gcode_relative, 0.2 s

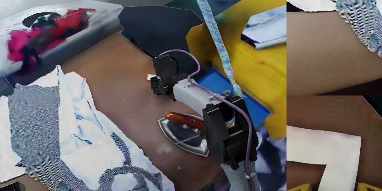R 614 -240 14, 61 -19 -77, -26 -96 3, 31. L 272 277 306, 47 -1 -88, 0 -100 1, 93. Camera 76 50 805, 53 -21 -82, -36 -93 0

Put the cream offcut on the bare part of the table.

T1 G91 G1 X-0.3 Y-0.3 Z0.4 A0.0 B0.0 C0.0 S52.2
